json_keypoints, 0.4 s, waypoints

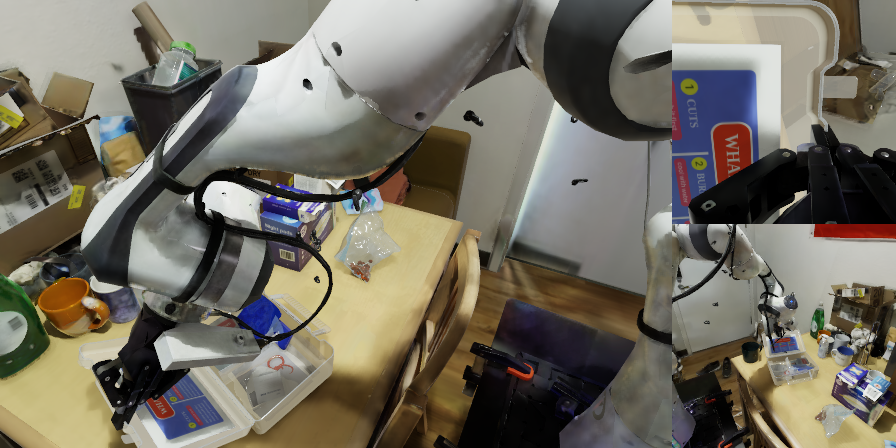R 599 304 139, 18 62 -76, 22 73 65, 4. Camera 214 420 673, 39 -70 -60, -88 -48 0
{"arm": {"points": [578.1, 229.8, 230.3, 596.6, 295.6, 131.0, 601.8, 313.0, 146.3]}}

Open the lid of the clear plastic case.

{"arm": {"points": [556.6, 135.2, 243.4, 585.5, 237.0, 186.0, 587.7, 244.8, 204.3]}}
